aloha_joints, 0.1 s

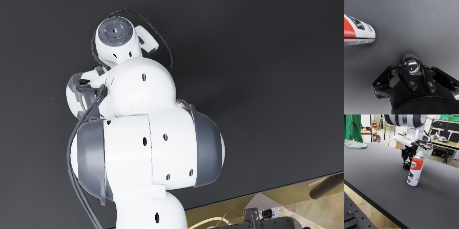R joints -15 33 11 -127 -14 158 21, 535 -11 24, -1 1 -100, 23 97 1, 52. Camera 35 -48 1558, 26 -4 -96, -16 -99 0
[-0.259, 0.572, 0.200, -2.222, -0.249, 2.765, 0.361, 0.58]

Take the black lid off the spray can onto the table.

[-0.247, 0.575, 0.189, -2.224, -0.258, 2.775, 0.372, 0.13]
